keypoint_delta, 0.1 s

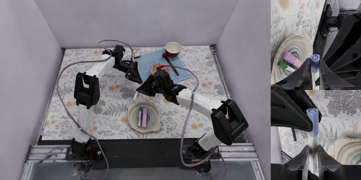R 4 793 484, -62 56 55, 63 77 -7, 11. L 9 783 534, 90 35 -26, 25 -90 -35, 12. Camera 943, -2 86 52, 100 3 0

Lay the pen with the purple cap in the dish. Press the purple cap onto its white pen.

R499501497507515492493497493 L499503498495515501500495491
